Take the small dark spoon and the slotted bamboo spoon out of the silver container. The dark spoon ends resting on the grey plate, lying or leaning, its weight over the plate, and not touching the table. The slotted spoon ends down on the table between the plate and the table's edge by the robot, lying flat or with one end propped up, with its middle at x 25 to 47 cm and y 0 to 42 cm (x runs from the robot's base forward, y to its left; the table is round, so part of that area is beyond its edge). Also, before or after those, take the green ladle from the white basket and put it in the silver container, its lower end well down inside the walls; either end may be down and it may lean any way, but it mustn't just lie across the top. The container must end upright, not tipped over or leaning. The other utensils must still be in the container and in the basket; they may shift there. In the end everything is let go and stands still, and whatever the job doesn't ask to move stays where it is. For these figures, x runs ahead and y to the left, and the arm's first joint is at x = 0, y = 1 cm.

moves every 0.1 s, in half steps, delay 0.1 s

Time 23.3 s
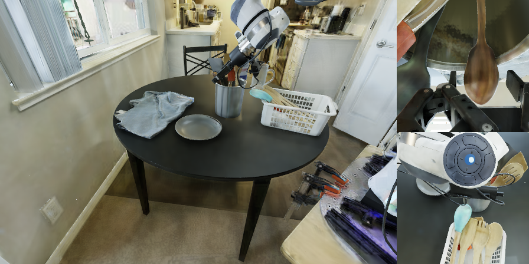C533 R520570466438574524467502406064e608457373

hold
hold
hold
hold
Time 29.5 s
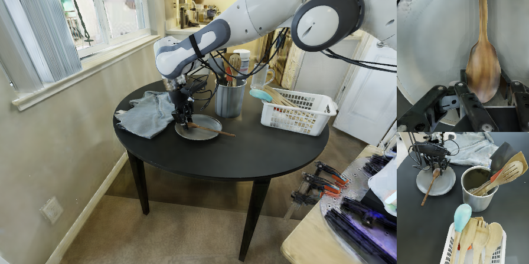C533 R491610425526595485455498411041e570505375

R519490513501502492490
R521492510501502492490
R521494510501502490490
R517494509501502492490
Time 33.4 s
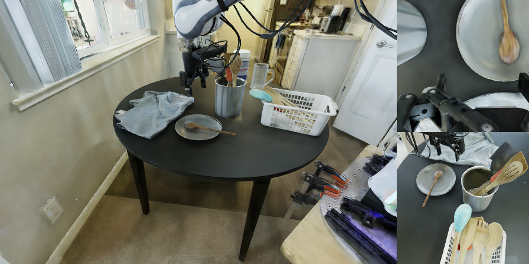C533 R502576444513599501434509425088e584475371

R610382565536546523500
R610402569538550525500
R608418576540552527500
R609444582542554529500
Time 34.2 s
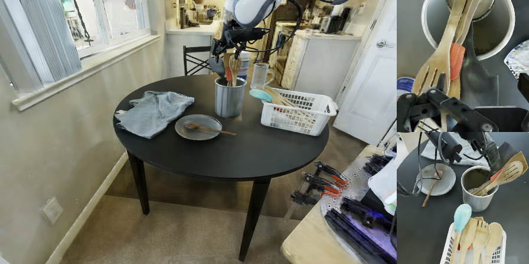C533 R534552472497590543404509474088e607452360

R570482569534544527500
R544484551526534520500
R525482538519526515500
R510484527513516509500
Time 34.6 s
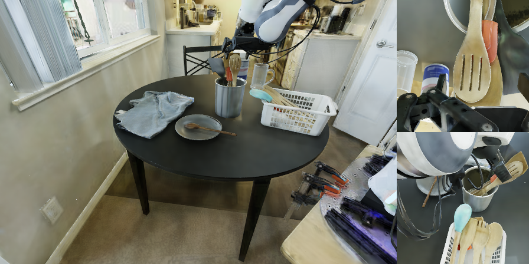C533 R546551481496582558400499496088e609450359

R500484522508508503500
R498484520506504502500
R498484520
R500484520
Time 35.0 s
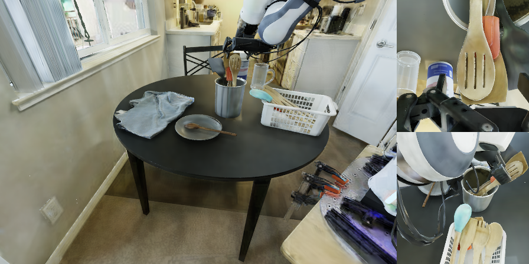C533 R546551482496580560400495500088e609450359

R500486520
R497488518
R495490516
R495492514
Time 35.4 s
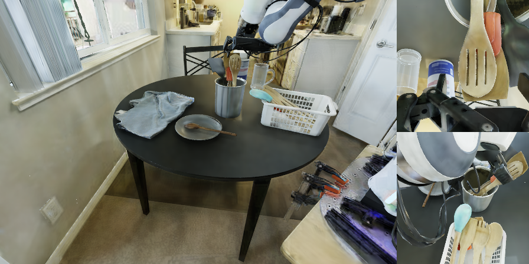C533 R547550483496579561400495500088e609450359

R495496512
R497502508
R498504506
R500504502
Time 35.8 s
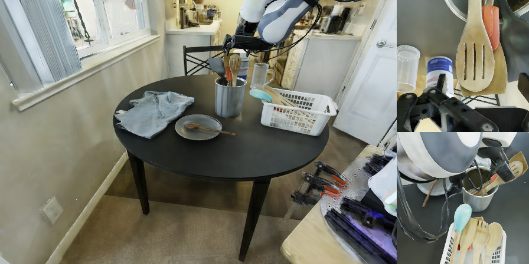C533 R546549484496579562400495500088e609451359

hold
hold
hold
R504498498
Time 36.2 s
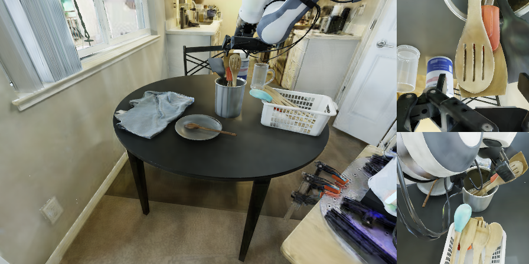C533 R546550484497578562400496500088e608451359

R504500498
R504500498
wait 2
R502508506
R501516512
R500536528498498500500
R500554544496496500500
R496556548498494502500
R490552547498492504500
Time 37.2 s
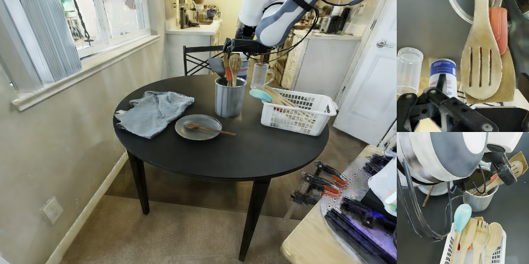C533 R548553487499579561400497502088e606453361

R487536535500492504500
R486520523500494504500
R485506515500494504500
R485502509500494506500
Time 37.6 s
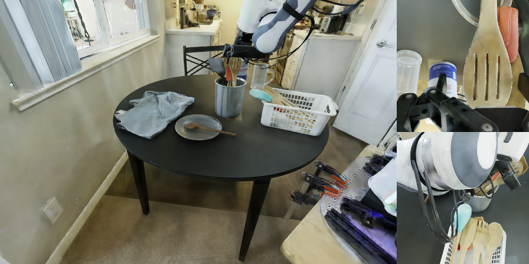C533 R548559491499580560400497501088e603456365

R489502507500494504500
R491504507500494504500
R493504507500496504500
R494504506
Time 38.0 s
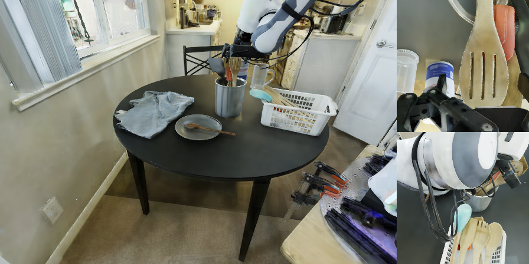C533 R547558491497580560400496500088e603456366

R496502504
hold
hold
hold
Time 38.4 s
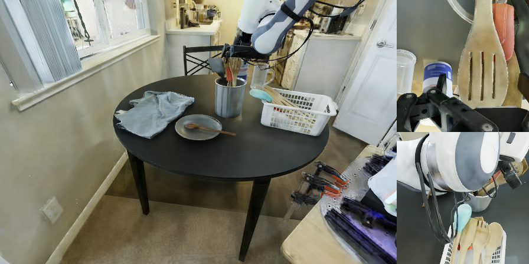C533 R546559492495580560400495499088e602457366

hold
hold
R502500498500500500460
R502500498500500500460
R502500498500500500460
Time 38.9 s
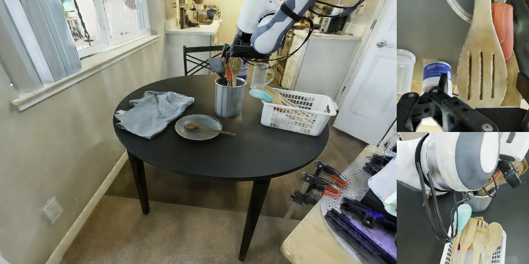C533 R546559492495579561400495499079e602457366

R502500498500500500460
R502500498500500500460
R502500498500500500460
R502500498500500500460
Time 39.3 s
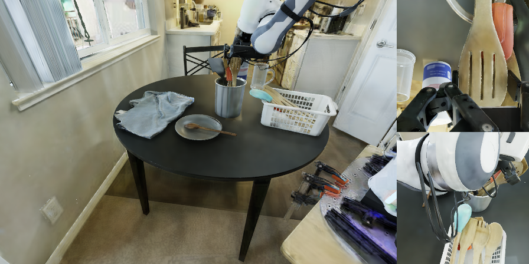C533 R546559492495579561400495499059e602457366

R502500498500500500460
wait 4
R502492500
R502482504
R503454512
R503426518500502500490
R504384524502506500490
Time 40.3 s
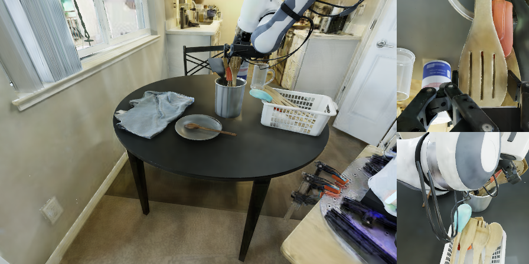C533 R546557493495579561400494498059e603456366

R504356524504512500490
R502330520506518500490
R503318514506522502490
R501318510508524501490
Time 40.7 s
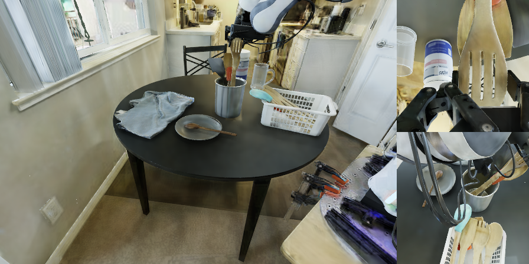C533 R546537498496576564400493503059e608453363

R503322508508526501490
R508352497504528502490
R511382489500530502490
R519446466488530505490
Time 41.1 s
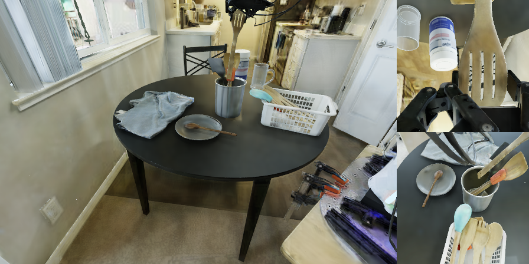C533 R546510499502574567402490514059e612449359

R524498448479530510490
R530556421467528515490
R532592401459528517490
R536620379453526518490
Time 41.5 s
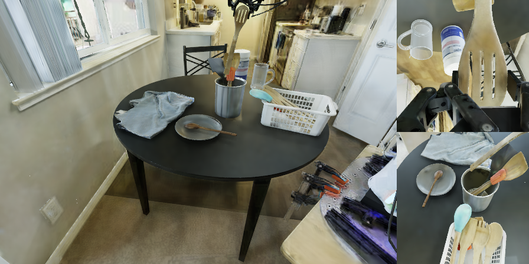C533 R549513492505582557405487528059e614448357

R539630364451526520490
R540634352452526522490
R542634346452526522490
R539634336452526522490
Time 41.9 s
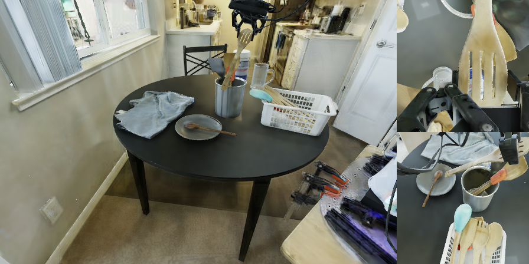C533 R553532477503592539410486541059e617447355

R537634333454526522490
R535628331458528521490
R531622331462530523490
R531612333468534521490
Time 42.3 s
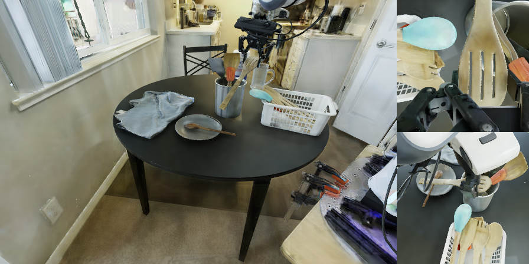C533 R558555455498599515417489555059e621445353

R531604335472538520490
R529598337474540520490
R529594337474540520490
R529592341473540518490
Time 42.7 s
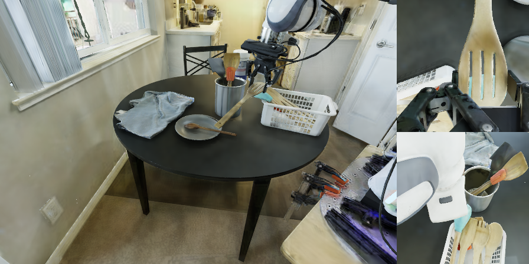C533 R562573432490600501428492569059e624444350

R528590345475540516490
R523592358477536516490
R520598370481532514490
R516602400485524511490
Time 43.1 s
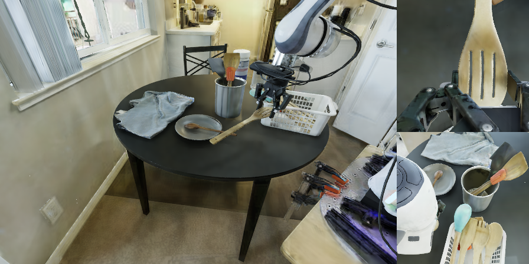C533 R566591408479597489446498584059e623444349

R515610431490518505490
R507602465494510500490
R503594488
R494568502
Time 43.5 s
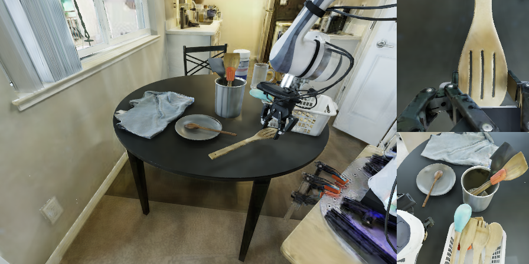C533 R569604398476596486452500588059e615446351

R487546511
R485526513
R485512513
R487504511
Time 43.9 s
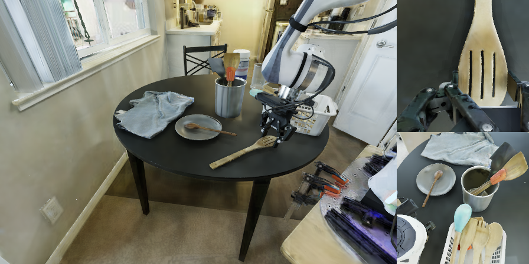C533 R569611398477596486452502588059e607450354

R487500509
R489500509
R491500507
R494502504
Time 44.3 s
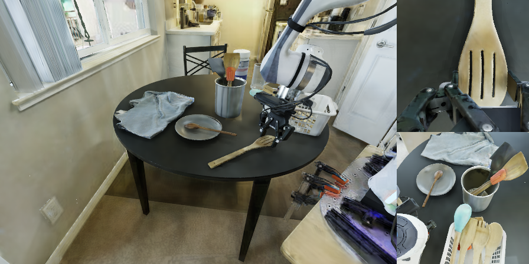C533 R568611399476596486452501588059e606451355

hold
hold
hold
hold
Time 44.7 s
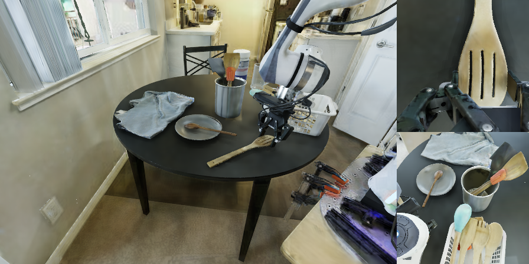C533 R568611399476596486453501588059e605451355

hold
hold
R500498498500500500522
R500498498500500500522
R500498498500500500522
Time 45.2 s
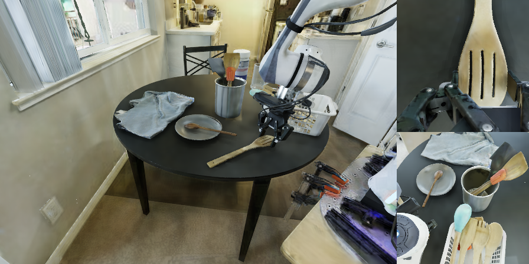C533 R568612399476596486453501588062e605451355

R500498498500500500515
R500498498500500500505
hold
hold
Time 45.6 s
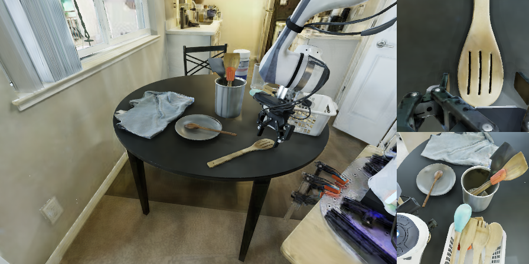C533 R568612399476596486453501588081e606451355

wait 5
R502486498
R502472500
R502446504502492500500
R506424506502486500500
R507406511504472502500
R507398511502460502500
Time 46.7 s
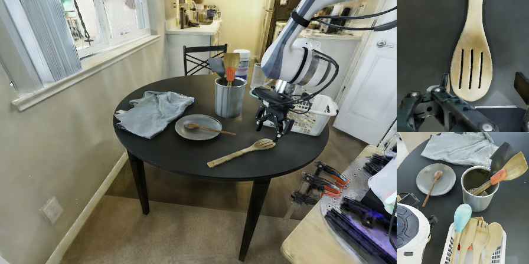C533 R567604403479597488445498584081e612448353

R505406514504446502500
R506418520504434500500
R504430526506428498500
R503436536508422497500
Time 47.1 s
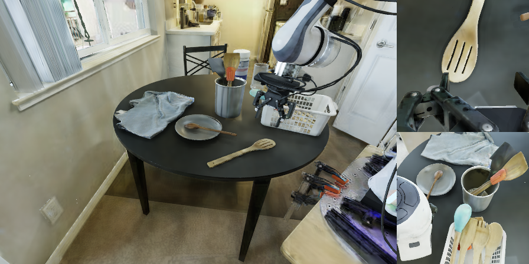C533 R566591407483598487422495562081e623444349

R502438544508420495500
R504440548508418495500
R504442550507418493500
R506444552507420493500
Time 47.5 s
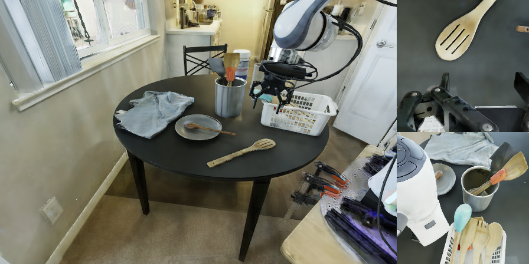C533 R565583413488598487405492530081e626443348

R506450556509418489500
R509454559509418487500
R511462563511418485500
R512470569513418483500
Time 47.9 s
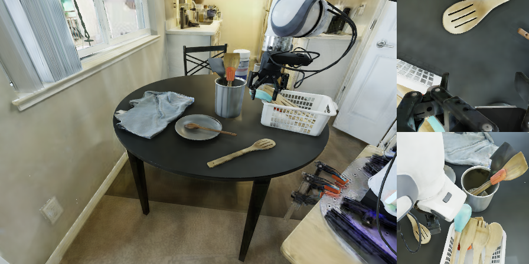C533 R563575420495600491401494488081e627443348

R514478575513418481500
R514482577512418479500
R512486579514418477500
R512488579514420475500
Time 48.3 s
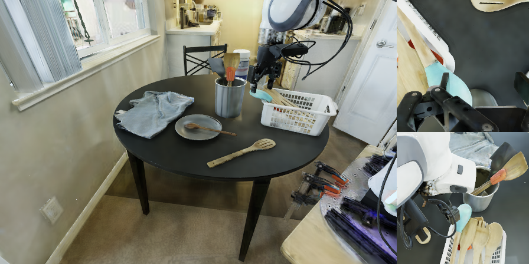C533 R564570430502600500414502449081e625443349

R512492569514430475500
R509496563512438475500
R508502550510454479500
R507506540509466481500
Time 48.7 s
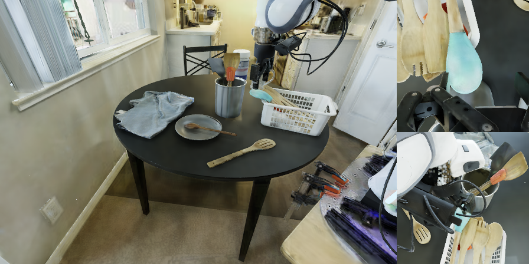C533 R564568438510599510438514423081e623444351

R506508530505480488500
R504508524503488490500
R504506520504492494500
R503506518504494494500
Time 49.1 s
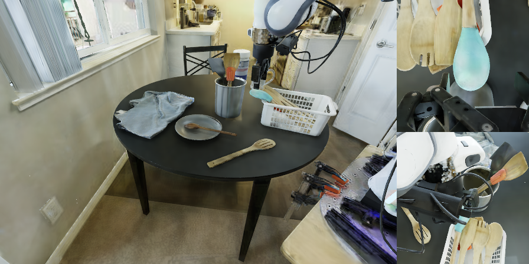C533 R565568440513598514446519418081e622444351

R501506518502496494500
R501506516502496496500
R501506514
R503504510
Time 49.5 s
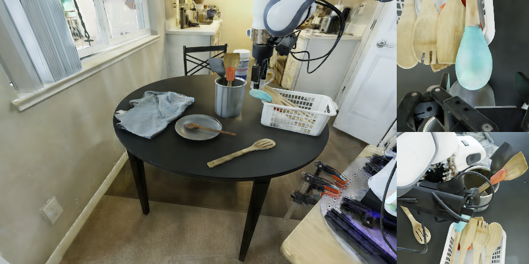C533 R565569442514598515448520417081e621445352

R500502506
hold
hold
hold
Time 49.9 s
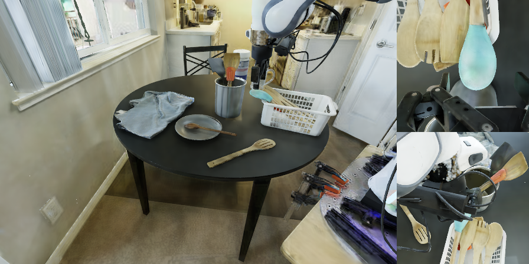C533 R565569443515598515448521417081e620445352

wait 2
R504510500
R504520502
R508544505
R511566507
R510568503
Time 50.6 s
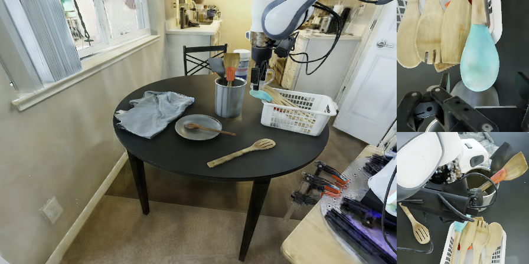C533 R566571444515598515448521417081e619446354

R510562499
R506540496
R502522494
R499508490
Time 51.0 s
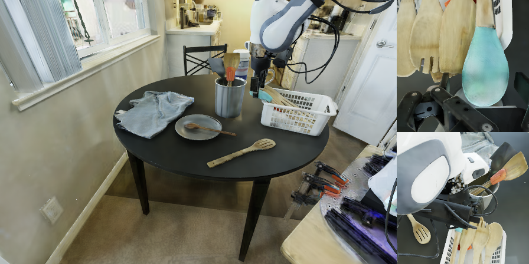C533 R567580445517597516449522417081e614448357

R499502490
R499502490
R499502490
R499502490
R501502490
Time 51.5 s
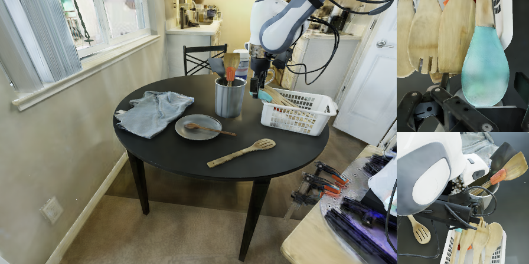C533 R567580445516598515449522417081e614448357

R501500492
R502498494
R502496496
R502494498
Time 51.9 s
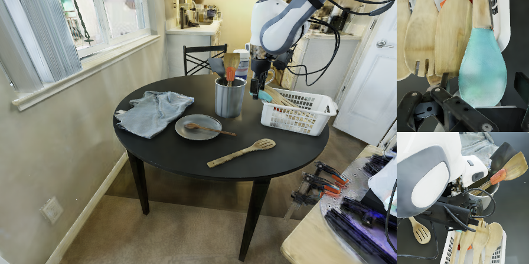C533 R567581444515598515448521417081e614448357

R500496498
hold
hold
hold
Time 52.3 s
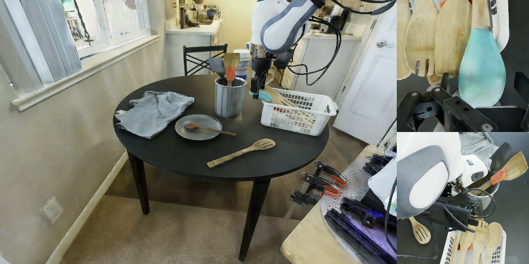C533 R567580444515598515448520417081e615448356

hold
R500500500500500498460
R500500500500500498460
R500500500500500498460
